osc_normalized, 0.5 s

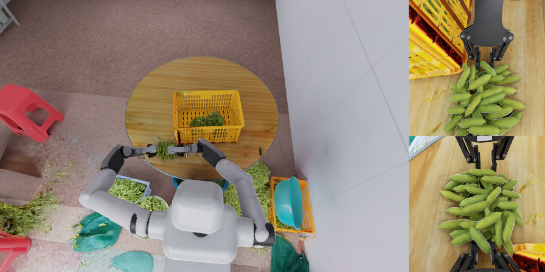R 519 209 18, 25 60 -76, 91 12 40, 18. L 504 341 23, 46 -50 -73, -89 -21 -41, 18. Camera -107 -1 1309, 51 2 -86, 9 -100 2

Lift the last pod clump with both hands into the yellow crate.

[-0.102, -0.036, 0.141, -0.005, -0.005, -0.006, 0.50, -0.099, -0.042, 0.150, 0.000, 0.000, 0.000, 0.50]
